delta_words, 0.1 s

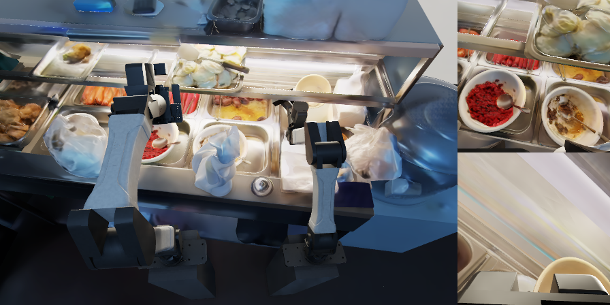R 281 773 805, 5 -5 100, 79 -61 -7, 7. L -198 556 492, -2 67 74, 100 -3 5, 74. Camera 842, -2 83 55, 100 2 0

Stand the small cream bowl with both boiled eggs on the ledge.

R left 3 up 16 near 19 tipaway 3 tipright 1 close 7 L up 12 tipaway 2
